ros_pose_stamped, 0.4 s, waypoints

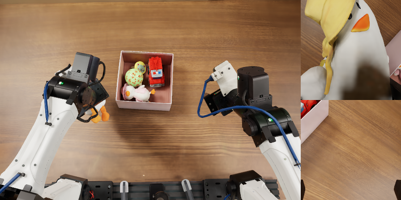R 293 -191 199, 63 13 -76, 46 -86 24, 94. L 280 205 153, 26 7 -96, 56 -82 9, 63. Camera 32 26 896, 31 -1 -95, -2 -100 0
right_pose: {position: {x: 0.2929, y: -0.1912, z: 0.1988}, orientation: {x: 0.900, y: 0.267, z: 0.343, w: 0.029}}
right_gripper: {position: 0.0938}
left_pose: {position: {x: 0.2803, y: 0.2048, z: 0.1529}, orientation: {x: 0.944, y: 0.299, z: 0.139, w: 0.004}}
left_gripper: {position: 0.0628}

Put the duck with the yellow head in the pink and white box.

right_gripper: {position: 0.0946}
left_pose: {position: {x: 0.3492, y: 0.0797, z: 0.1863}, orientation: {x: 0.981, y: 0.077, z: 0.173, w: 0.047}}
left_gripper: {position: 0.0554}
